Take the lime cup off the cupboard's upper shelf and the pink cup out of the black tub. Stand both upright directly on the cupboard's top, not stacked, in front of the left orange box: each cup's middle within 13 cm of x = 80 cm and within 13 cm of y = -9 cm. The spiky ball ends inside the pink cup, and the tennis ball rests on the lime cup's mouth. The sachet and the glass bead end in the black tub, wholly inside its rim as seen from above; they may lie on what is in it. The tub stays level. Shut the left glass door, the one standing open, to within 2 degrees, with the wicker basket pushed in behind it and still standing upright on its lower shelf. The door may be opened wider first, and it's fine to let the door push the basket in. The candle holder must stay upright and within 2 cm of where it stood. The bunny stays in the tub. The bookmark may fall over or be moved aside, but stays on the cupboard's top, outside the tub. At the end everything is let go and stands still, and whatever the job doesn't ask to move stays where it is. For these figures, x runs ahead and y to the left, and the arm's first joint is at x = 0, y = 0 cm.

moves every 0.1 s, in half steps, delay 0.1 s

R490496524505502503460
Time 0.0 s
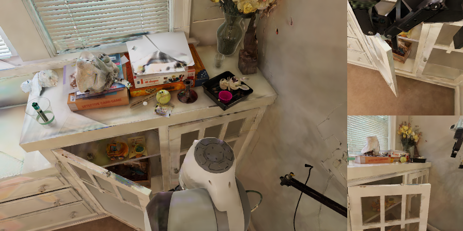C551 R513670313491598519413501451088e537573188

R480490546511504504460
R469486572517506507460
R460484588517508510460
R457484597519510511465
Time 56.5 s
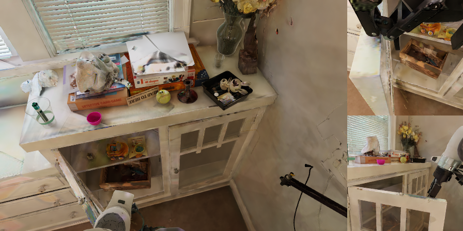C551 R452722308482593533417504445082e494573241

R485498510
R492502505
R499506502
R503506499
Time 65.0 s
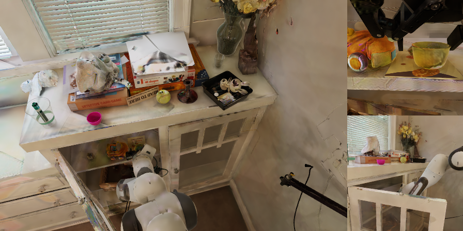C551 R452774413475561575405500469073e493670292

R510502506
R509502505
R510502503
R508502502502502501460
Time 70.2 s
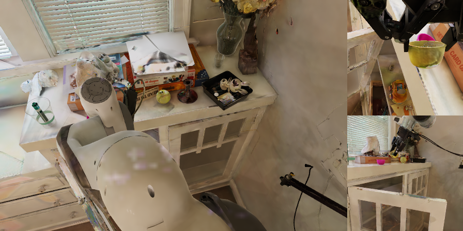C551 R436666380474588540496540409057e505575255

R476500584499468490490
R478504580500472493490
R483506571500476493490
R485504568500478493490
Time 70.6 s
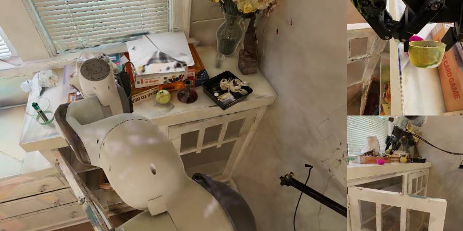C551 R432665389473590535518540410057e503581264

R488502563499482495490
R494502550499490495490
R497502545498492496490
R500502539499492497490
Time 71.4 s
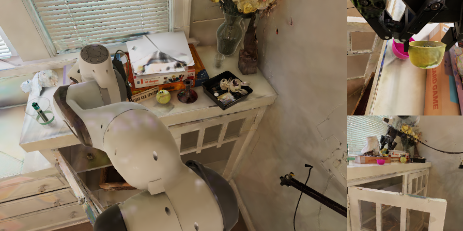C551 R427664398471591530534539415057e501589273

R506506534
R509506528
R511506525
R513506522
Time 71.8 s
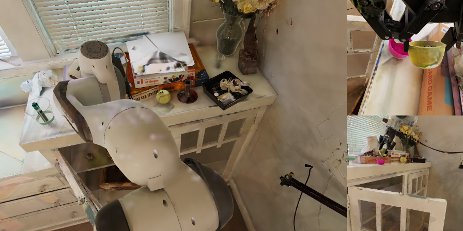C551 R426664400471591528538538416057e500592275

R515506518
R517506519
R516506516
R512504512
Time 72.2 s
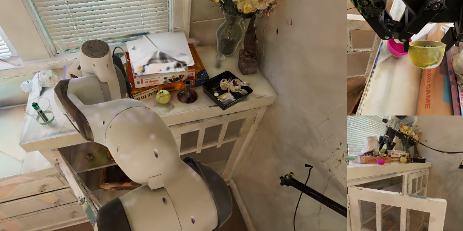C551 R427665401472592528538538416057e500593276

R506502506
hold
hold
hold
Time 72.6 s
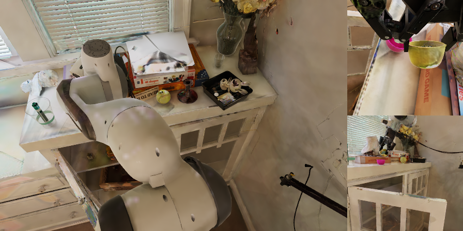C551 R428665402473592529537538415057e500594277

hold
hold
hold
R499504495510500492490
R496510491517500482490
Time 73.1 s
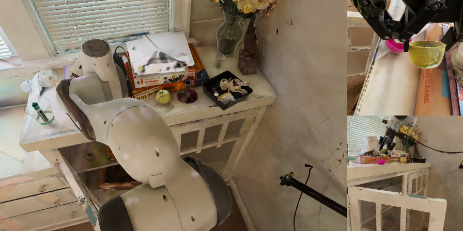C551 R428665403474592529537538415057e499594276

R491514488528500472490
R491516481534500469490
R493512477536500466490
R501508475537500464490
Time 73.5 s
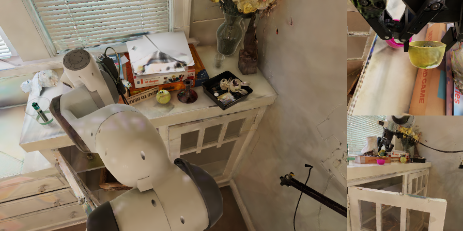C551 R425668403486590540543542420057e496593275

R507502476539500465490
R509498477538500467490
R510496478537498468490
R510494478535498467490
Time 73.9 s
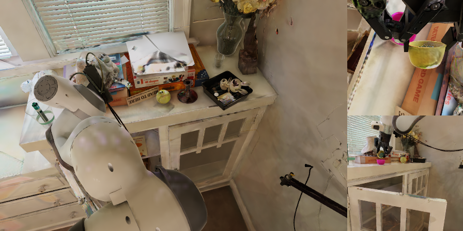C551 R424670401504582558552548429057e489592270

R508492479535498467490
R506492478535498467490
R508492479534500466490
R507494481534500466490
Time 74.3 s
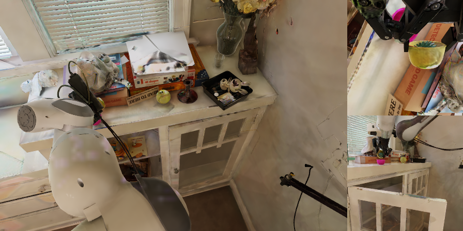C551 R423669400517567573562550440057e483591265

R506496482535500465490
R504500486535500465490
R503504488531502467490
R503506490526502471490
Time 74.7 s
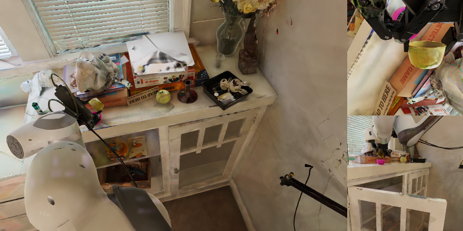C551 R422668398527548584571548449057e477592261

R504504493518500481490
R506502497511500490490
R510500499503500495490
R512498500
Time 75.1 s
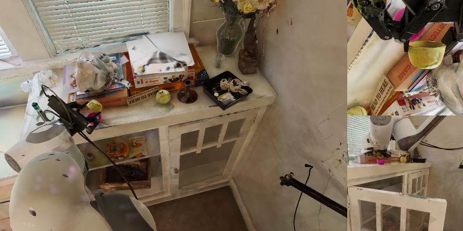C551 R421669397531537587576546453057e472595259

R510498499
R506498497
R505500496
R503502495
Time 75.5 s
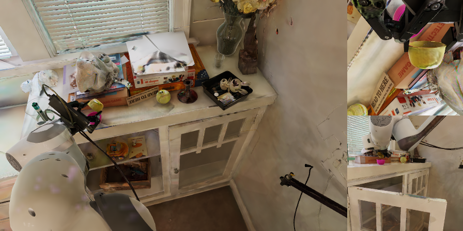C551 R422668397532536588576546453057e472595259

R503504495
R503506495
R502504497
hold
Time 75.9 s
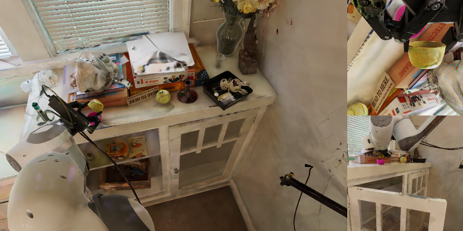C551 R423669397532536588576545453057e472595258

hold
hold
hold
R504496500500506512490
R509492501502510524490
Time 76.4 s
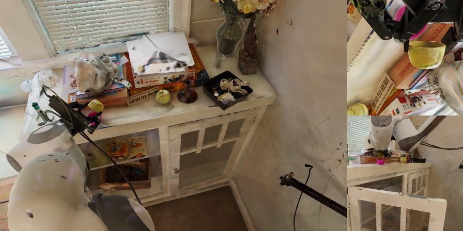C551 R423669397532536588576545453057e472595258

R513488501504518537490
R517486503503522546490
R519488504503524550490
R520488505504524553490
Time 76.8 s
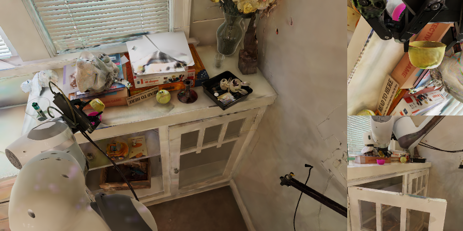C551 R425667397533540586564557449057e473593258

R519492504504524553490
R519494504504524553490
R518500501504526553490
R518502501504526553490
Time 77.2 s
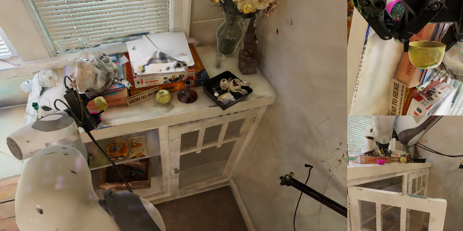C551 R428664399531546583539573444057e476591259

R517504498504526553490
R517506498504526553490
R517508498502526552490
R517510498502526552490
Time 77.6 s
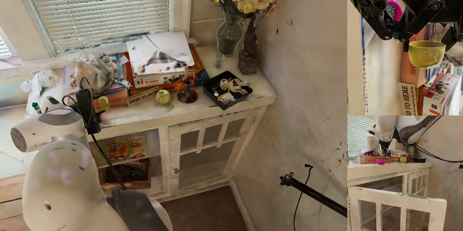C551 R430664399529552581512581443057e478590259

R515512497502524552490
R515512497504524553490
R516514496504526553490
R518514497502526552490
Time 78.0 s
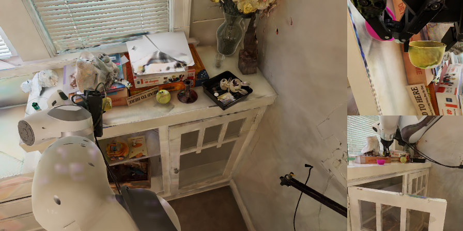C551 R432665400525556579488583445057e481589260

R518514497503526550490
R518512497503526550490
R520512498503526550490
R519512500502526552490
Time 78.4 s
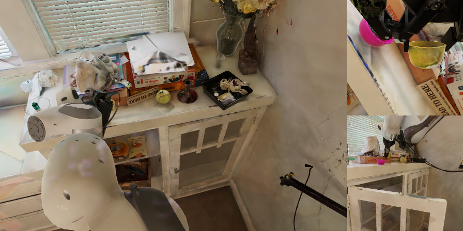C551 R434667400520560578462578450057e483587260

R519512500502526552490
R519512500503526550490
R518512497503526550490
R518512497503526550490
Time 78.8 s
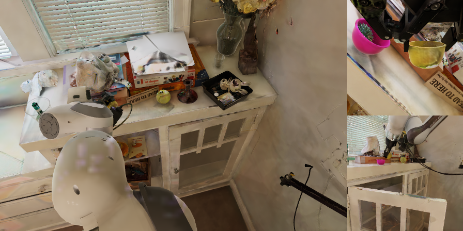C551 R437668401513562577438566458057e485586260

R517512498503526550490
R519512500501526549490
R519512500501526549490
R519514500501526549490
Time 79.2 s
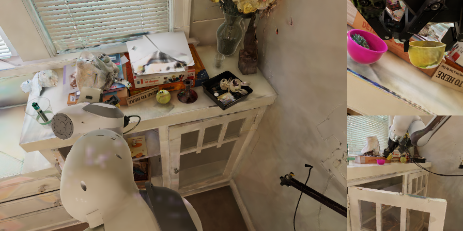C551 R439670401506563577419548467057e487586261

R516516500503526550490
R516518500503526550490
R512524500503524546490
R508530502503522541490
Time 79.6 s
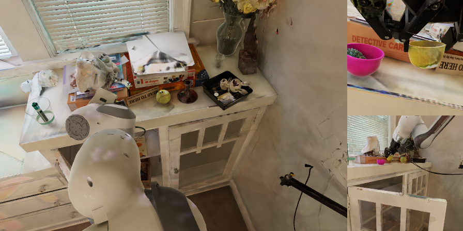C551 R442671401499563578405525479057e488585261

R502530504503518530490
R499532506503514523490
R495530509504510516490
R495530509504508514490
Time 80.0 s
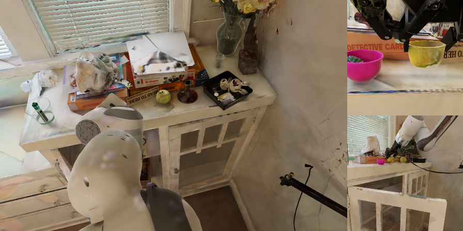C551 R443674401495562578401507488057e486586261

R495530509505508512490
R496528511503508511490
R493520512503506506490e478522510
R493514512
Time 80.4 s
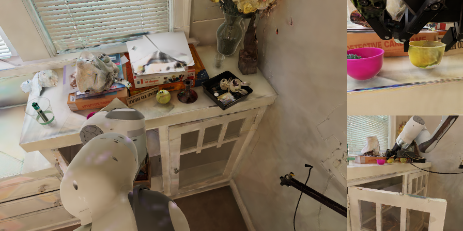C551 R444678400493561579400499492057e482588261

R494508515
R493504517
R493502517
R493504517505498496490
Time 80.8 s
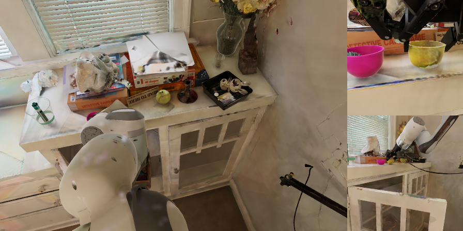C551 R443679400493561579400498493057e482589261

R494504515505498496518
R495504513502500497518
R495504509501500498519
R498502503500500500512
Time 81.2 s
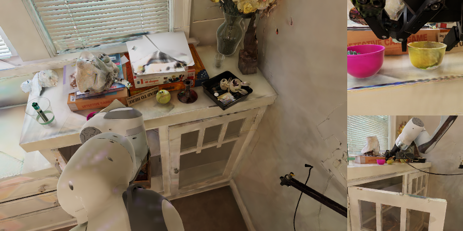C551 R443679401494560580400499492068e481590262

hold
hold
R504500500
hold
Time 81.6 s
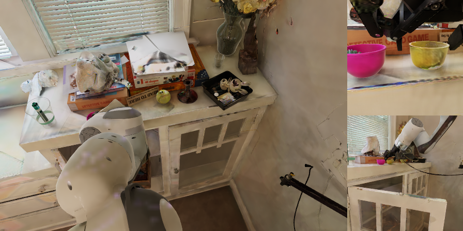C551 R442679402494560580400500492076e480591262

hold
R498498496
R498498496
R498498496
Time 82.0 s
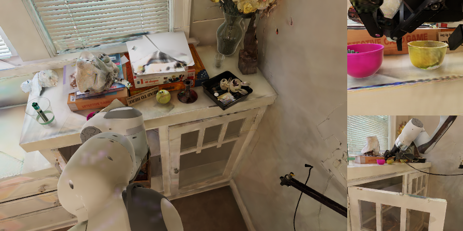C551 R443679402494560580400499492076e480591263

R499496497
R502496497
R504496498
R504496498
R502498497
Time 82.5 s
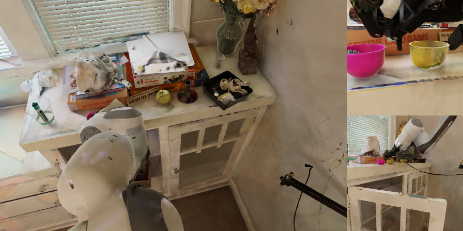C551 R442679402493560580400499492076e481591263

R502500497
R502502497
R502502497
R502502497
R502502497
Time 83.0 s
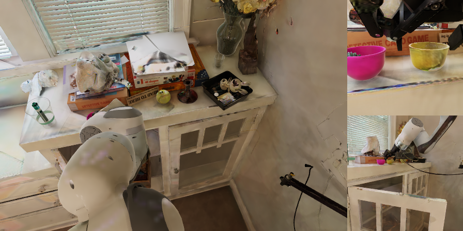C551 R442679402493560580400499492076e481591263

R504502498
R504500498
hold
hold
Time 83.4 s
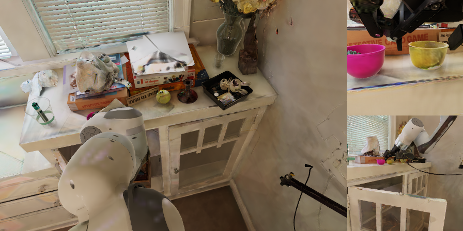C551 R443679402493560580400499492076e481591262

hold
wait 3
R499478490497498498500
R500454481492494498500
R511430477484490495507
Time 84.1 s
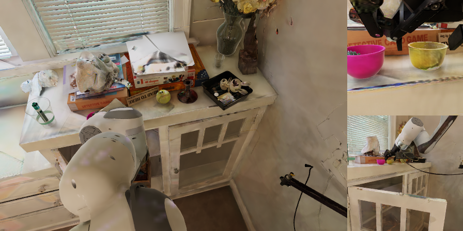C551 R442678401494561579400500492076e483589262

R520430477486490496507
R535422476482486494507
R532446477484488495500
R550470494481486496500
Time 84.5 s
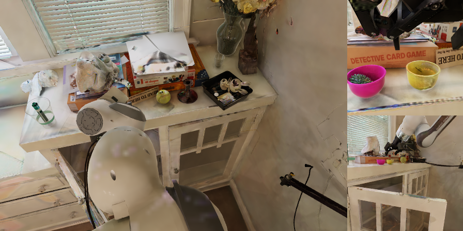C551 R444667400491566574401501487083e495582261

R567492512478484494500
R587504530476484493500
R572508531482488494500
R573506538483488497500
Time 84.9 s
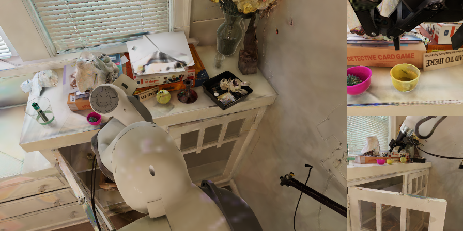C551 R453664400488575565402503478083e505579260

R573504545481488496500
R582502553477488496500
R568500554483492497500
R570502562485492498500
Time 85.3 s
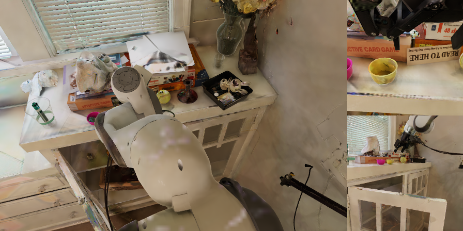C551 R463663402486582555405504469083e510579262

R572510568482490499500
R584514575478490498500
R571512572484494500500
R571512577486494501500
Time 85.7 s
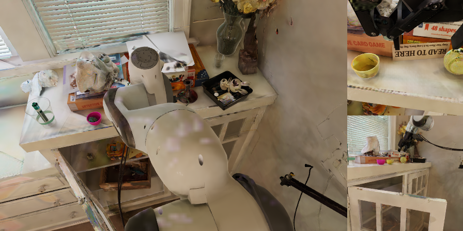C551 R474662405485588544408504461083e514581266

R564514573486494501500
R562516569486496501500
R560514568488498500500
R553516564490500501500
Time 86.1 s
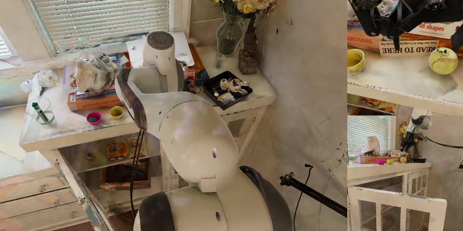C551 R482661410485592535411503455083e517585271

R541518557495502501500
R536518554496504502500
R536518549496504502500
R537518547496504502500
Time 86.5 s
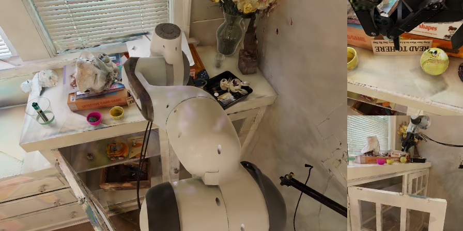C551 R486661413485594530413501451083e518589276

R538518546496506502500
R538518546496506502500
R539518544497506501500
R536520542497506501500
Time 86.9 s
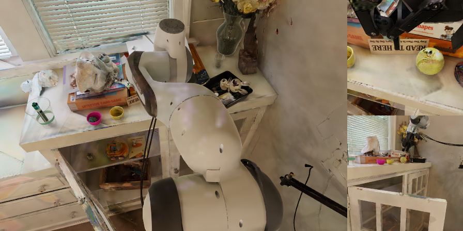C551 R488661414485595527414501450083e518592278

R530520539499508502500
R527520537501508503500
R525522536502510501500
R525522533502510501500
